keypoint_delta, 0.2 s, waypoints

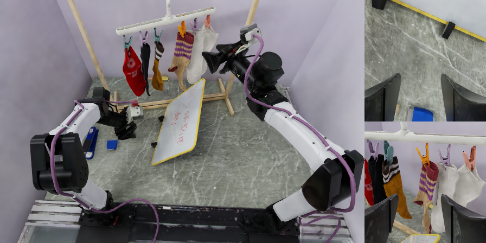R 112 399 564, -62 -24 75, 77 0 64, 61. L -186 725 456, 67 71 23, 26 6 -96, 56. Camera 831, 2 82 57, 100 -3 0

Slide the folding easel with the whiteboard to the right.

R499500499505500505499500499 L517506514490494438532502452
